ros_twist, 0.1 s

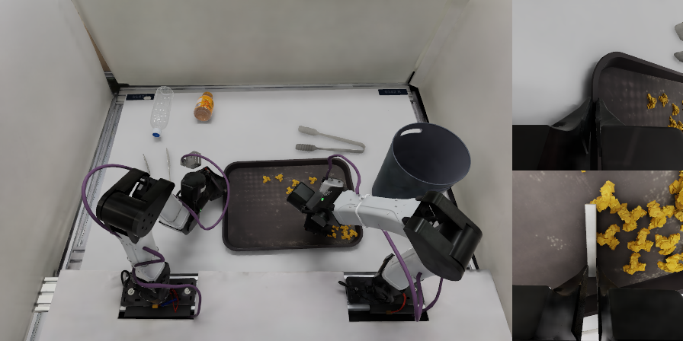R 178 -139 20, 37 -13 -92, -33 -95 0, 8. L 344 143 21, 86 -30 -41, 2 -79 62, 7. Camera -179 21 945, 52 2 -86, 0 -100 -2

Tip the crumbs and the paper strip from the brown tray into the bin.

right_twist: {linear: {x: -0.039, y: -0.065, z: 0.000}, angular: {x: 0.00, y: 0.01, z: -0.17}}
right_gripper: {position: 0.000}
left_twist: {linear: {x: 0.000, y: 0.000, z: 0.003}, angular: {x: 0.00, y: 0.00, z: 0.00}}
left_gripper: {position: 0.000}
